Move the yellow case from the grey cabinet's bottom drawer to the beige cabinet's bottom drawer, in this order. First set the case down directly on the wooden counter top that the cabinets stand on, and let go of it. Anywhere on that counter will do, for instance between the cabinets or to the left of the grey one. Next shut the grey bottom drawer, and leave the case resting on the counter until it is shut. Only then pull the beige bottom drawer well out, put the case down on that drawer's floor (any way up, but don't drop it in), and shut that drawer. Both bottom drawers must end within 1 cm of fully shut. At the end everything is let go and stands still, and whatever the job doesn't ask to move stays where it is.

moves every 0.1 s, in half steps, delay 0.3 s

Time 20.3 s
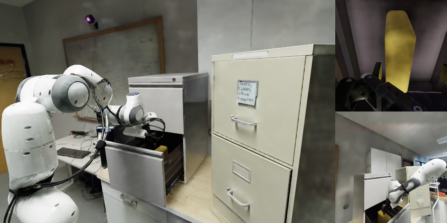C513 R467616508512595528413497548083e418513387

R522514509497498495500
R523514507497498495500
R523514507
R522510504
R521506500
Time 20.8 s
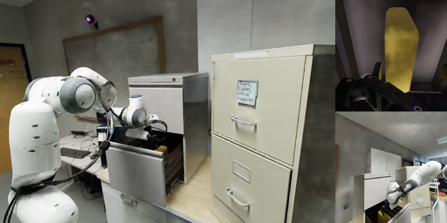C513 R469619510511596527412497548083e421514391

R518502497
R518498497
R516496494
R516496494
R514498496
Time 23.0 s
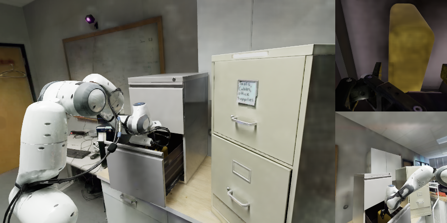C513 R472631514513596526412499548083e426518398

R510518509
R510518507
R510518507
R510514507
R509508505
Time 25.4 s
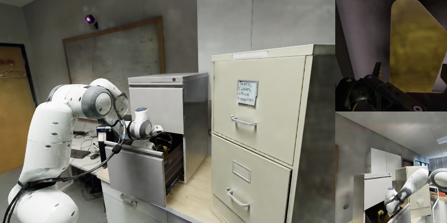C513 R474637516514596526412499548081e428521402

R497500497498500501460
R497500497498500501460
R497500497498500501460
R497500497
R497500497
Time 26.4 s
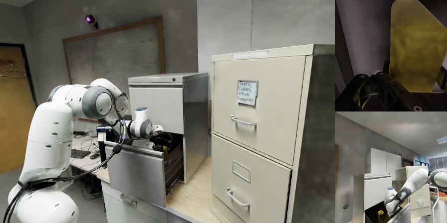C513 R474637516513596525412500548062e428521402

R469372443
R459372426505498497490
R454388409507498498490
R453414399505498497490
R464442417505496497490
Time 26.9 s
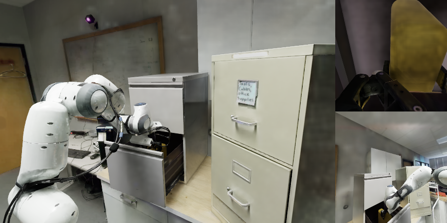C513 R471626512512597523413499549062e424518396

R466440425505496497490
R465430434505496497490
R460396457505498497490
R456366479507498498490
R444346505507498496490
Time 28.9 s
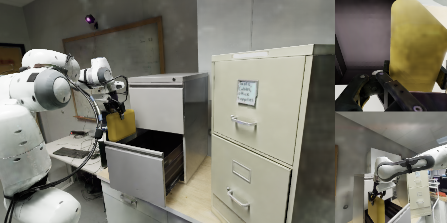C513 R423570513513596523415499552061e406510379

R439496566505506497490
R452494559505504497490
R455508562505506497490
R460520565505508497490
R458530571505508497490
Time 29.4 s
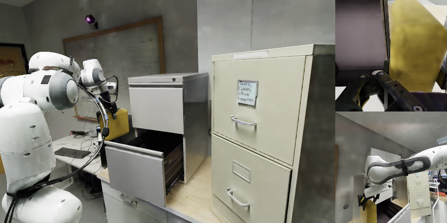C513 R410572521514596523416499554061e408512387

R465522563505506497490
R475532564507506498490
R485542564507508498490
R489554568507510498490
R492542562509506498490
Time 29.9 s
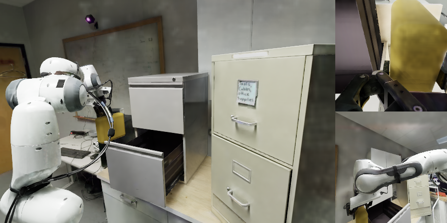C513 R402580528515597521418501558061e409515396

R496546563511506499490
R502550563511506499490
R509558563511508499490
R508546557511506497490
R508550557511506497490
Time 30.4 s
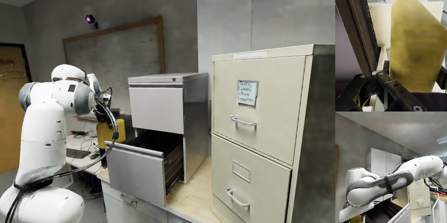C513 R401592534517597518422502562061e410520405

R508552559513506498490
R509560561513506500490
R508546557511504499490
R508550557511506499490
R509552561511506497490
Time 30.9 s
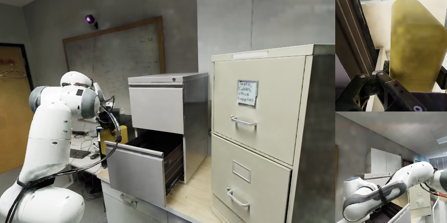C513 R402607540518597517425502566061e412525412

R509560563511506497490
R506546558511504497490
R505552556511504499490
R506556556511504499490
R506564556511506497490
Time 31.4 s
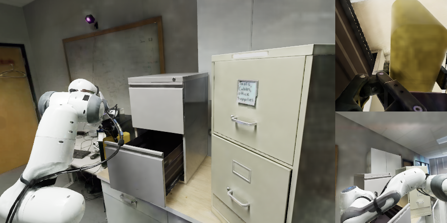C513 R404621545519597516428502570061e413531420

R506550550511504497490
R504554545511502497490
R503556540513500498490
R502558536513500498490
R503548534511498499490
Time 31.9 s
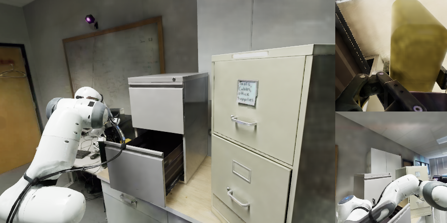C513 R405635549520597515431503573061e413538426

R502540530511498499490
R500530527511498499490
R500520527511498497490
R501510525511498497490
R501506525511498497490
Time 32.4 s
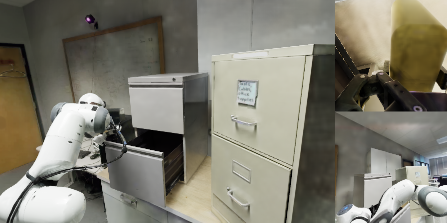C513 R405648551520597515432502573061e413543430

R501502525511498497490
R501500525511496499490
R501506523511496499490
R501510523511496499490
R502514521509498498490
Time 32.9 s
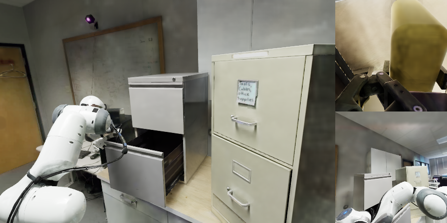C513 R405652551520597516432502573061e413545432

R501512519509498498490
R501510519509498498490
R501508519509498498490
R501508519509498498490
R501510519509498498490
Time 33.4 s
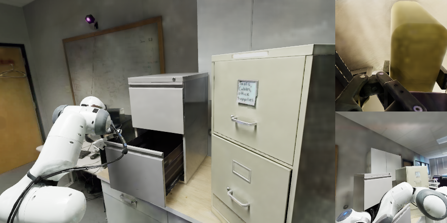C513 R405652552520596517432502573062e413546432

R501510519508498500490
R500508515506498500490
R499508512506498500490
R499508510
R498508508
R498508506
R497508503
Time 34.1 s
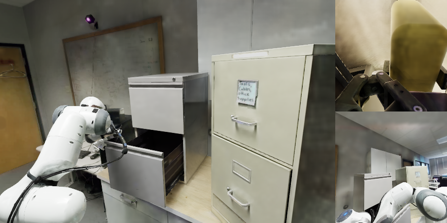C513 R405652553521596519432501573062e412546432

R498508501
R496508499
R496508499
R497504497499500502522
R498500493499500502522
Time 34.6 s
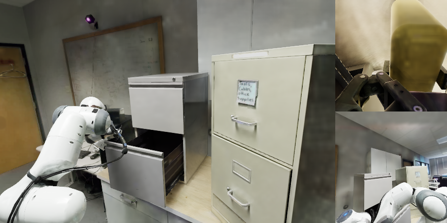C513 R405652554521596520431500573062e412546432

R488476484499500502522
R479450473499500502515
R463406456500500500506
R450372435
R452350409498498499500
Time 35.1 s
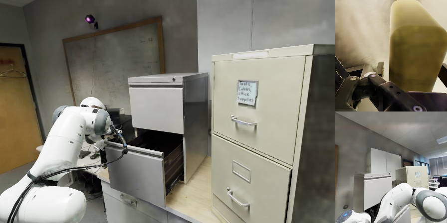C513 R405652554521596521431499573084e412544431

R468384409
R478386396494498498500
R489388382494496498500
R490380370495494496500
R496406386494496498500
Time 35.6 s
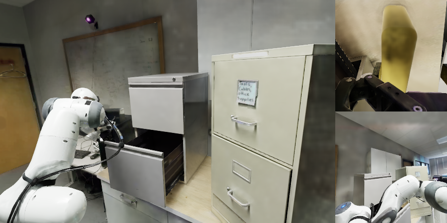C513 R397632550521594525430496571083e409534422

R498400379495494496500
R500396373495492496500
R498384364495490494500
R501410384493492496500
R500406379493490494500
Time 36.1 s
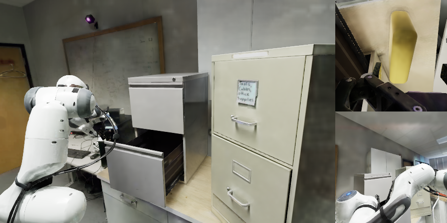C513 R394614537521594528429495570083e407521407

R504408374495488494500
R505398362497488495500
R510424382495490494500
R521444379496490493500
R529466379498488493500
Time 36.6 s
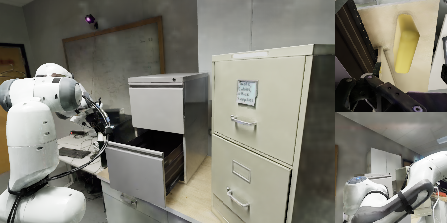C513 R392595524521593531425495566083e405513389

R537476375498488493500
R532482397500490494500
R540494399502488494500
R548506400504486495500
R558516394504486493500
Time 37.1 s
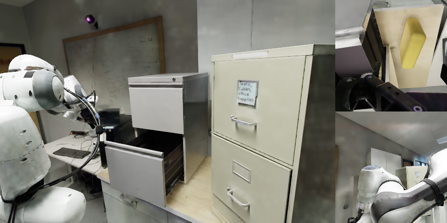C513 R395585508523591533422497562083e402509370

R547516410504488495500
R546518407504488495500
R547524405506486495500
R555528399506484495500
R542526412504486495500
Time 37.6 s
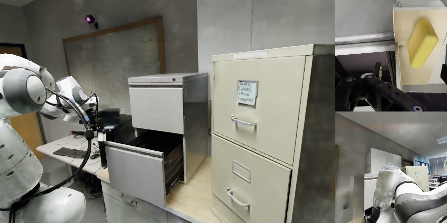C513 R404586497525589538419498558083e400509355

R542530412504488495500
R542538414506486495500
R549546410506486495500
R538538426503488497500
R536552440503490497500
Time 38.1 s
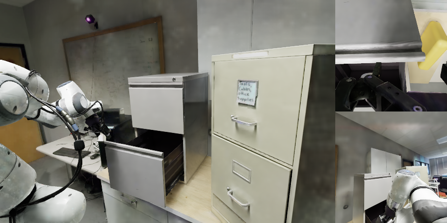C513 R413590486525587542415499553083e399512342

R534566454503490497500
R540584462501492496500
R534568468499494496500
R540570478497496495500
R540576491497496495500
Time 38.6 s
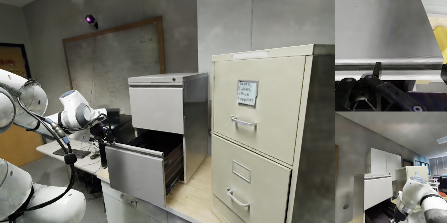C513 R419599478523586546413497549083e399514335

R541572495497496495500
R541562508497496495500
R542546521497496495500
R538530526497498495500
R533518529495498494500
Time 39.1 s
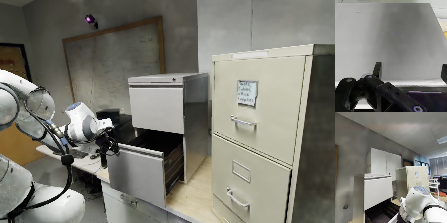C513 R425611477523585547413497548083e399512340

R530508532495498494500
R528504533495498494500
R528504533497498495500
R529504536
R538502549
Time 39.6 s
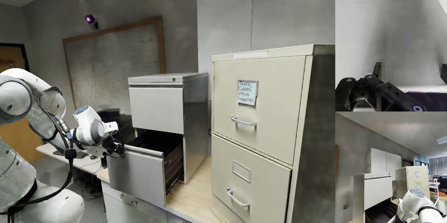C513 R429614482523585547412497548083e400510349

R545502561499498496500
R554502578502498494500
R560502593504498493500
R566502603506500493500
R555504583
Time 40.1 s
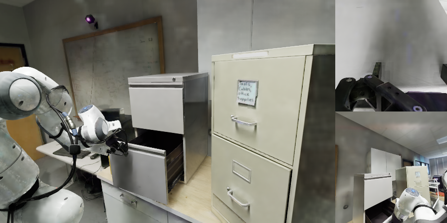C513 R432614489524585547412498548083e402509357

R557502583
R556502585503500497500
R560500593506500495500
R552500578506500495500
R555500583506500495500
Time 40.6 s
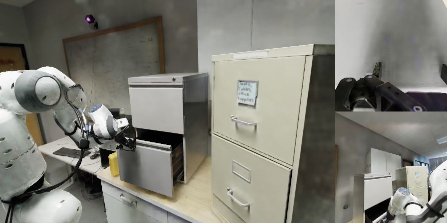C513 R440614502525583550412499547083e407509371

R558500588506500495500
R561498597506500495500
R554498580505500497500
R554498585505500497500
R557498590507500496500
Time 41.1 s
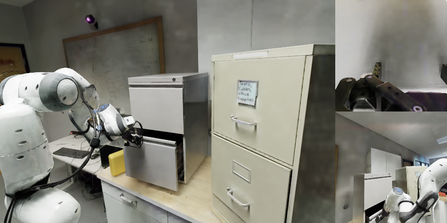C513 R447614515527581552412499547083e413511382

R556496587507500496500
R554496580505500497500
R549496573
R544496563
R539496553
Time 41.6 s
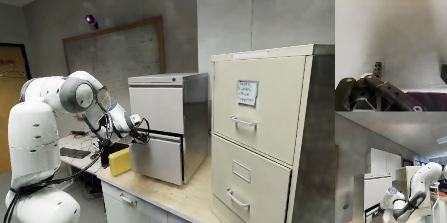C513 R454615528528579555412499547083e419515392

R535494544
R531494536
R527494529
R526494526
R523494521
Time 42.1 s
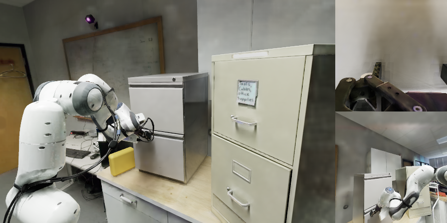C513 R458615536528578557412497547083e423518399

R522494519
R500500500500500500500
R500500500
hold
hold
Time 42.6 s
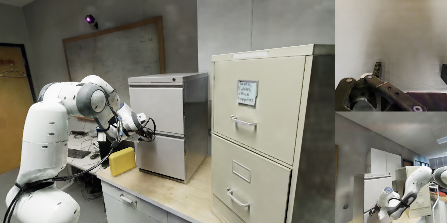C513 R459615538528577557412497547083e424519401

R494494479
R485490460
R476488439499500498500
R471484423
R472482419
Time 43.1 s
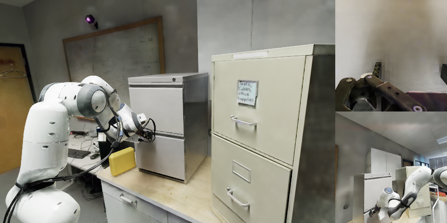C513 R458616538527577557412497547083e423519400

R475480422
R481482430497502497500
R483486437
R485488444
R488490449
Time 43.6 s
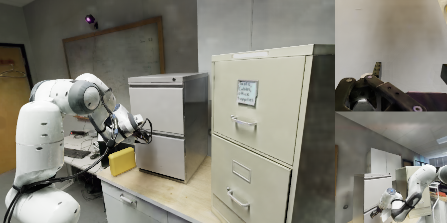C513 R454615530528578557412497547083e420516395

R489492453
R490490455
R490490455
R491490460
R494492465
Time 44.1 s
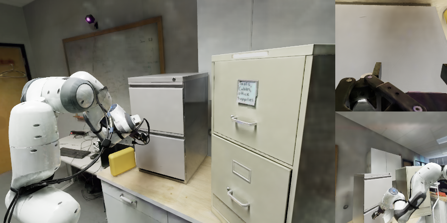C513 R452615525528578556412498547083e418514391

R494492469
R495492474
R497492476
R497492476
R498494479
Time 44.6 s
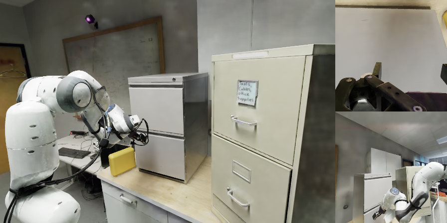C513 R451614523528578556412498547083e417513388

R498494485
R498498491
hold
hold
R503502503
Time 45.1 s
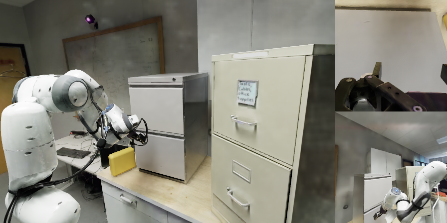C513 R451613520529578556412499547083e416512386

R503502505
R503502505
R501502504
R501502504
R501502504
R501502504
R501502504
R501502504
R501502504
R501502504
R501500504
R501498504
R501498504
hold
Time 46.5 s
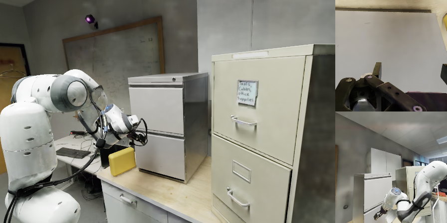C513 R451614520529578556412499547083e416512386

hold
hold
hold
hold
R505500497498502499500e500500500
